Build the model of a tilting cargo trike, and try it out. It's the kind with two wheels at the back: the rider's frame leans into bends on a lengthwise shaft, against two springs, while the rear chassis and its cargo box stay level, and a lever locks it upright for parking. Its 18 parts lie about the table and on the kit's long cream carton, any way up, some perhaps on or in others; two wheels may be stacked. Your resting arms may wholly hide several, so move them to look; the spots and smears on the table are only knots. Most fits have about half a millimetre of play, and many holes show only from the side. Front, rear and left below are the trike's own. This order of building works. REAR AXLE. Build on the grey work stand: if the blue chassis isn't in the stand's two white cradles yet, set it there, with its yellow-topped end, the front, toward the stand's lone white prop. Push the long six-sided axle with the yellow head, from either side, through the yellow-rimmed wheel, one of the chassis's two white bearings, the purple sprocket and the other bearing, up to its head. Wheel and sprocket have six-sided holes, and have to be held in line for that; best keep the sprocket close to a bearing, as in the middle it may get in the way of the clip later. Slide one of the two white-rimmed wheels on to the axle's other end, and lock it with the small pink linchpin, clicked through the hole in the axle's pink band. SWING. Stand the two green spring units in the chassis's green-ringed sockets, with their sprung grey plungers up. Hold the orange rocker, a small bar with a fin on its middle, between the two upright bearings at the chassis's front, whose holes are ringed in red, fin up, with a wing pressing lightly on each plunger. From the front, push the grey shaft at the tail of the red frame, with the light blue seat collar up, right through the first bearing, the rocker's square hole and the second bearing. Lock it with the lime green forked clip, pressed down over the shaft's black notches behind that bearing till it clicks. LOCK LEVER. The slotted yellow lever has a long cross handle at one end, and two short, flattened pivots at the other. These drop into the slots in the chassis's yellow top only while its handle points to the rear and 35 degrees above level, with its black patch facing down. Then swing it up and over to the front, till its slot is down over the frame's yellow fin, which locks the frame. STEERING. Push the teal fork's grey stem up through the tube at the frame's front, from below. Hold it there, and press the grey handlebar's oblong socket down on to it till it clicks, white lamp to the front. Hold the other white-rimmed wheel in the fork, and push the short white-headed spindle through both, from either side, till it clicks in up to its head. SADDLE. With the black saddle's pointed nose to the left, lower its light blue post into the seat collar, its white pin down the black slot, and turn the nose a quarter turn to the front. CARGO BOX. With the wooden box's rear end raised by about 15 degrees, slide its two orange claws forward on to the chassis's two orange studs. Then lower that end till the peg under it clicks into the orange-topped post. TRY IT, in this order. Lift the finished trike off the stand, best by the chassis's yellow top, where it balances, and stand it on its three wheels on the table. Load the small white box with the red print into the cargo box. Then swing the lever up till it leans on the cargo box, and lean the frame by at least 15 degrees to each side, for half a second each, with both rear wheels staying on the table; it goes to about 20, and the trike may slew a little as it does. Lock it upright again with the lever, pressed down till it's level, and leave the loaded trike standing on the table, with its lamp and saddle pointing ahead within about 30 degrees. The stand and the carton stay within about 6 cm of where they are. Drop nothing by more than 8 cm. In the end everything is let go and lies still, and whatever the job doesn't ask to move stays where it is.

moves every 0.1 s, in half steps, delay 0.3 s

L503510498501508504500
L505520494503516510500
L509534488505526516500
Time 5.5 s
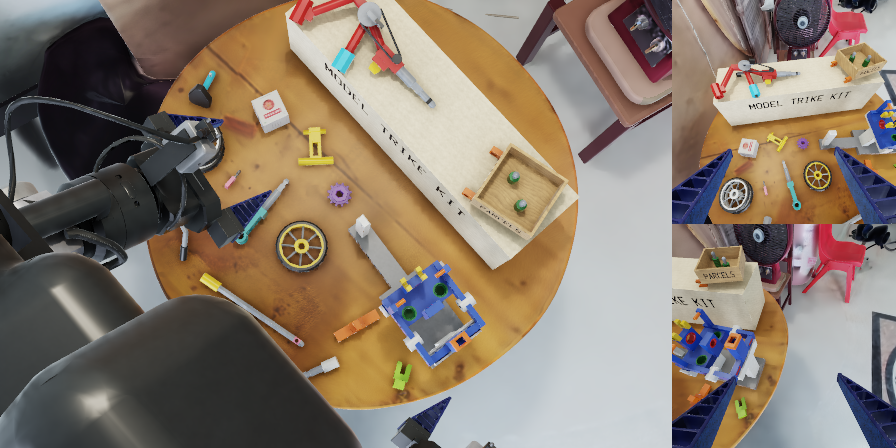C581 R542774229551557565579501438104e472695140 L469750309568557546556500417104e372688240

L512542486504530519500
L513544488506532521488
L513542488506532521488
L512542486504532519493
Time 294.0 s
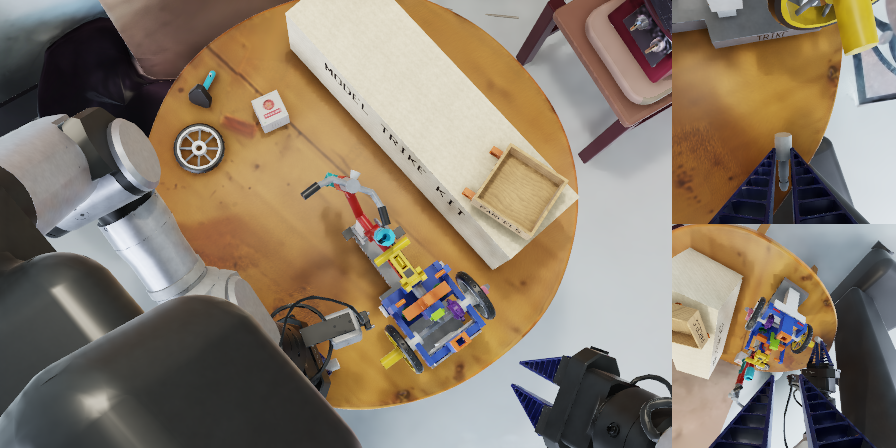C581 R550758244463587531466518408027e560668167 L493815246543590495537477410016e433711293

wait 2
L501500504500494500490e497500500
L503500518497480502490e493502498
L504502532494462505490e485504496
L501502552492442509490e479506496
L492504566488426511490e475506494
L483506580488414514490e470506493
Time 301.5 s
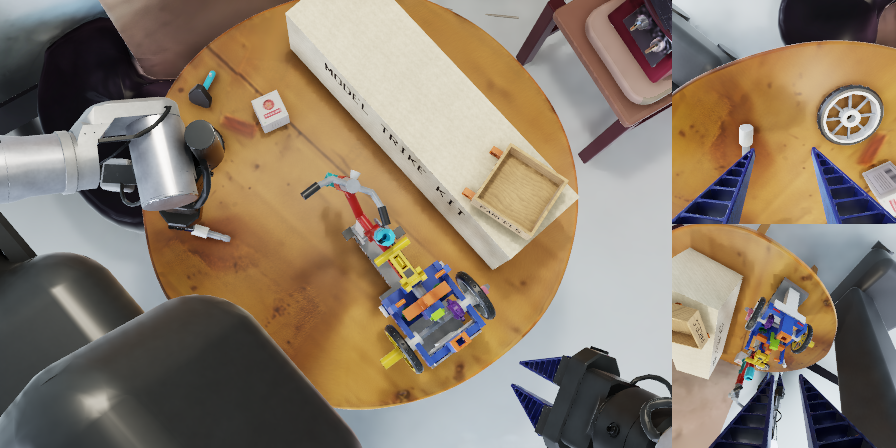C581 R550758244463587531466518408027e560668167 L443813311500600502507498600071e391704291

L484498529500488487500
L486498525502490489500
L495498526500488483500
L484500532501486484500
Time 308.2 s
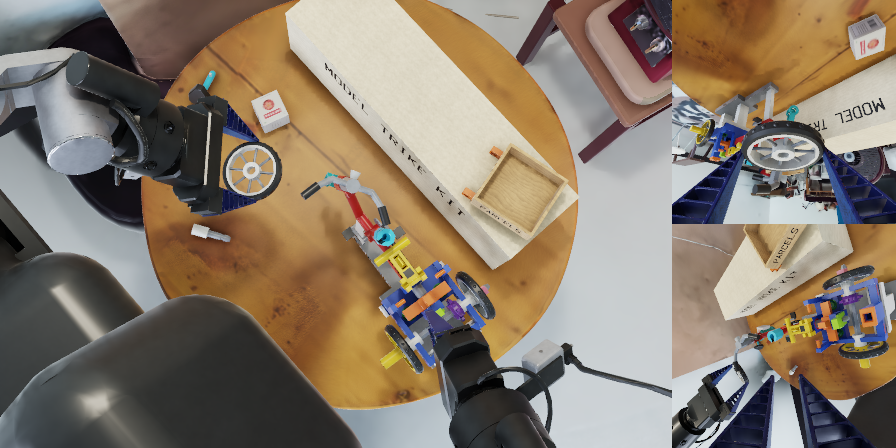C581 R522754261482570569523571434027e553675155 L471767307554584495504504600079e371687292

R463492518517488490500 L533442470498508491490
R466494518519488488500 L538448471499510488490
R464494519520488487500 L546450468500512483490
R468496517518490487500 L541458471501512484490
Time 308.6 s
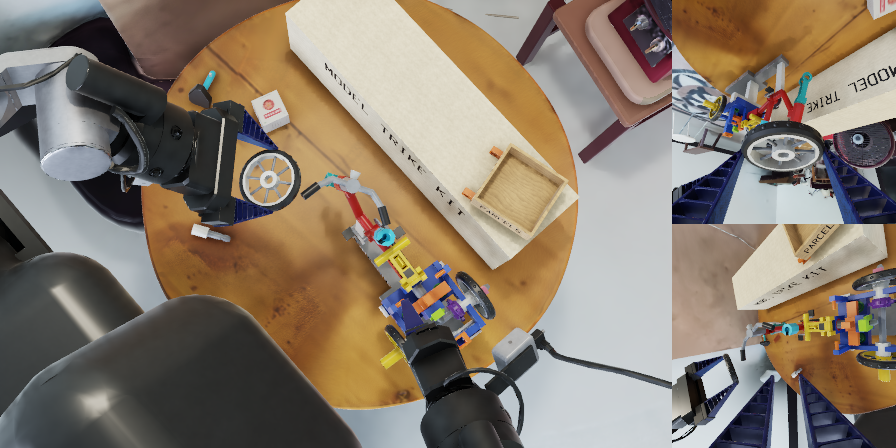C581 R516752265482563576536576446027e548681153 L478755301559580492508504600079e371686293

R464496522519488486500 L543482470498516481490
R456494528524484482500 L551500471497520472490
R457504533521486484500 L540526483495518476490
R464512532514490489500 L528536491497514482490
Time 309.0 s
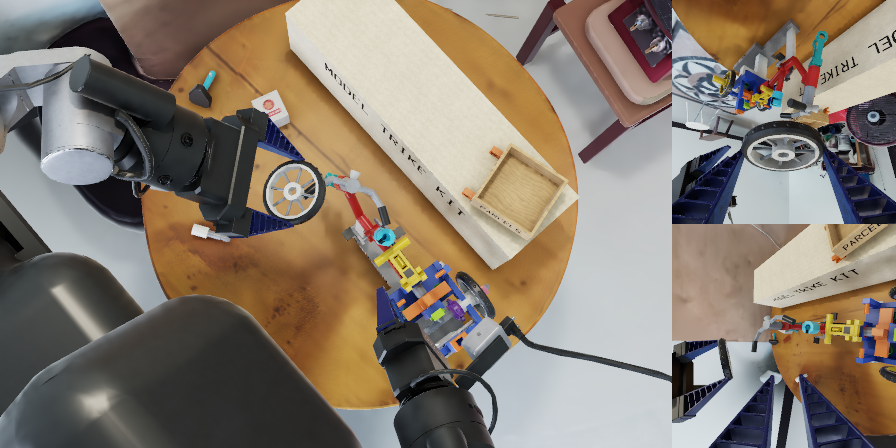C581 R510751268481554582547578459027e544687153 L486748296567573487517503599079e373687295

R473510530511492492500 L520534497498510487490
R483506520506496495500 L512522496498506491490
R493504508 L512518496500506493490
L514516495498506491490
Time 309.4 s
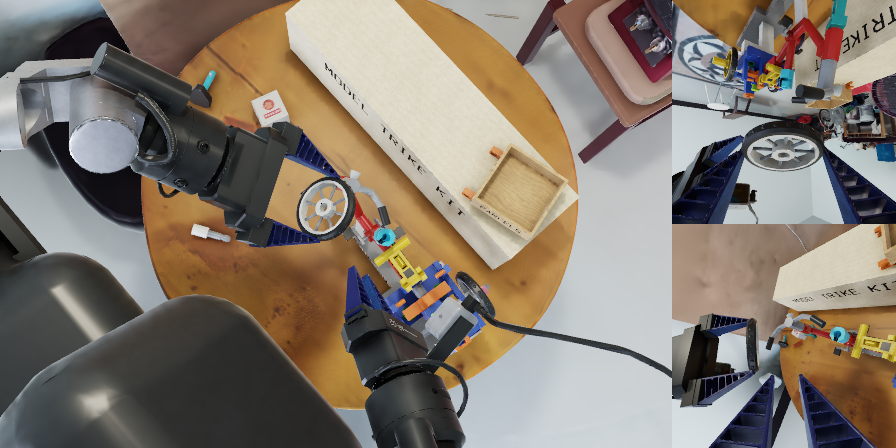C581 R502752276478544587559577476027e539694155 L495752292576560475531501595079e377690298

L512516496497506492490
L508516497498504494490
L507512500499504496490
L506510498499504496490
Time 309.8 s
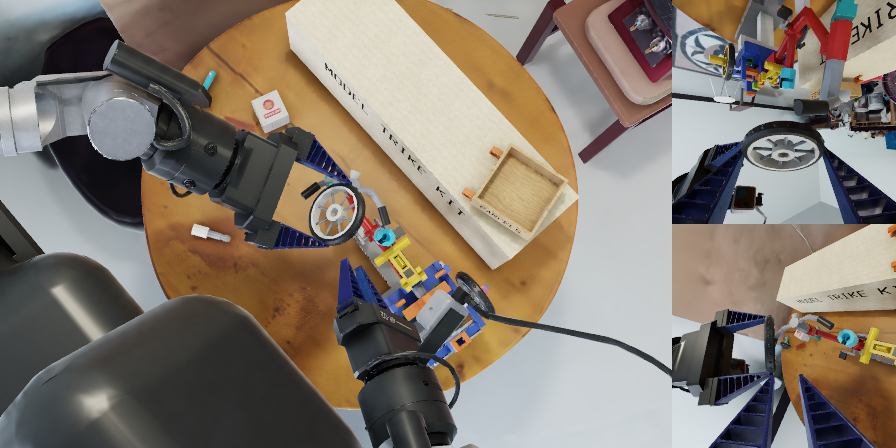C581 R501752277478544587560577477027e538696157 L497754291579555472534499594079e380693297

L507508500
L506508498498502497490
L508506497499504496490
L503506500
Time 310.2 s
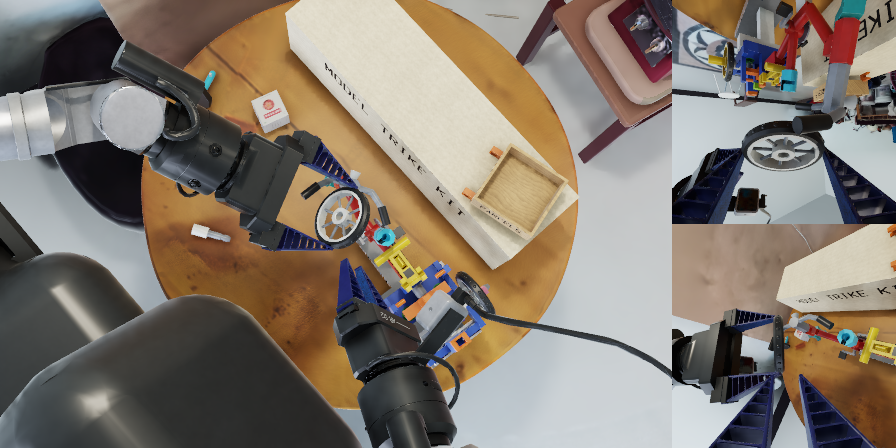C581 R501752277478544587560577477027e537696157 L499757291580552469537498593079e383697295

hold
hold
hold
hold
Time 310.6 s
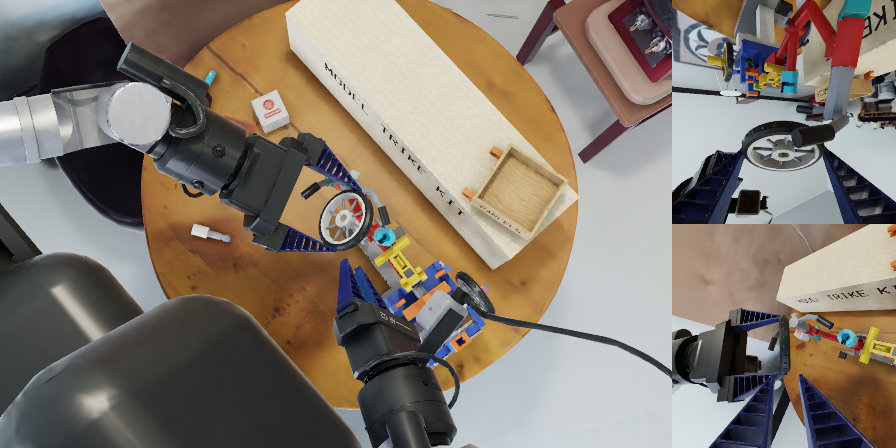C581 R501752277478544587560577477027e537696157 L499758290580550468539497592079e384699294

R496504511
R494508519
R494510519
R496510515
R498506511
R499504508
